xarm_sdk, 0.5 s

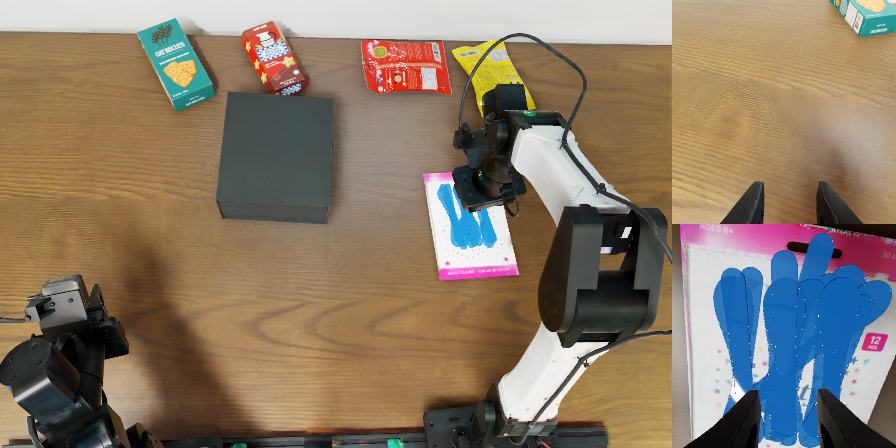R 359 -286 56, 2 -1 -100, 15 -99 1, 28. L 234 311 141, 88 10 -46, 12 -99 1, 25. Camera 31 45 924, 33 -10 -94, -11 -99 7
right.set_servo_cartesian([359.3, -286.3, 56.3, 179.4, -1.2, 8.5])
right.set_gripper_position(266)
left.set_servo_cartesian([234.4, 310.6, 140.8, 178.5, -62.3, 8.5])
left.set_gripper_position(236)

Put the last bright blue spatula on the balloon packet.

right.set_servo_cartesian([348.9, -290.0, 41.1, 180.0, 1.0, 8.2])
right.set_gripper_position(261)
left.set_servo_cartesian([234.5, 310.4, 140.9, 178.4, -62.3, 8.5])
left.set_gripper_position(239)
